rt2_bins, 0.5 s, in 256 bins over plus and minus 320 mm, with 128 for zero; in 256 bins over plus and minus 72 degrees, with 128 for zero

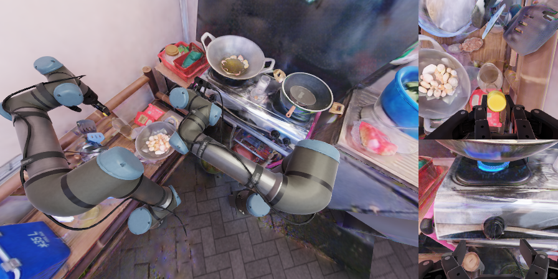R 586 -88 379, 56 -45 -70, -63 -77 0, 88. L 590 511 305, 0 -1 -100, 57 82 -1, 32. Camera 85 -8 984, 38 -9 -92, -11 -99 5

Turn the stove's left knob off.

0 128 128 128 128 128 128 11 128 128 128 128 128 128 254
